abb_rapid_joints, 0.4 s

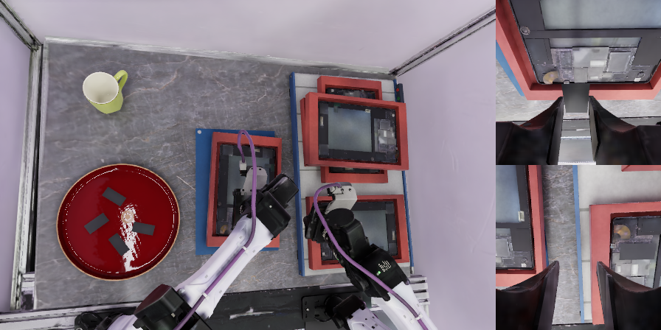R joints 28 75 59 -47 17 26, 269 -193 134, 53 -2 -85, -2 -100 2, 39. L joints -47 125 111 -75 -2 -44, 261 -6 85, 3 0 -100, -5 -100 0, 25. Camera 307 171 900, 13 -23 -96, -1 -97 23
T_ROB_R: MoveAbsJ [28.1,75.2,59.4,-46.5,16.7,25.8], vmax, fine, tool0;
T_ROB_R: g_MoveTo 39.3;
T_ROB_L: MoveAbsJ [-47.1,125.2,111.0,-74.7,-1.6,-44.4], vmax, fine, tool0;
T_ROB_L: g_MoveTo 24.8;

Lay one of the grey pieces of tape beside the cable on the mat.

T_ROB_R: MoveAbsJ [23.4,71.2,58.8,-46.4,13.3,20.1], vmax, fine, tool0;
T_ROB_R: g_MoveTo 39.6;
T_ROB_L: MoveAbsJ [-47.5,125.6,111.7,-75.3,-1.8,-44.8], vmax, fine, tool0;
T_ROB_L: g_MoveTo 18.3;
